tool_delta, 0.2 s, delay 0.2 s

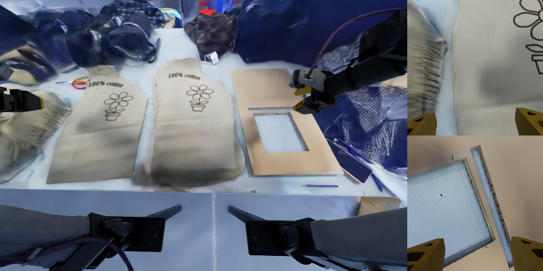R 320 306 292, -26 90 34, 28 -27 92, 49. L -569 285 260, -11 86 50, 99 7 9, 60. Camera 452, -1 89 46, 100 1 0

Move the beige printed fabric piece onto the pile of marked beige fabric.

done
